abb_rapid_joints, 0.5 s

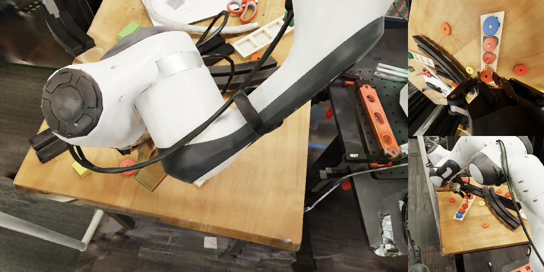R joints 27 39 -12 -94 -17 119 70, 626 101 66, -10 -42 -90, 67 64 -37, 36. Camera 525 410 634, 1 -45 -89, -100 -1 0
MoveAbsJ [27.0,38.5,-12.2,-94.3,-17.3,119.0,70.1], vmax, fine, tool0;
g_MoveTo 36.0;

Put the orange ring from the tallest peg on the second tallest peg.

MoveAbsJ [27.0,38.8,-12.1,-94.7,-17.0,120.0,70.5], vmax, fine, tool0;
g_MoveTo 0.0;
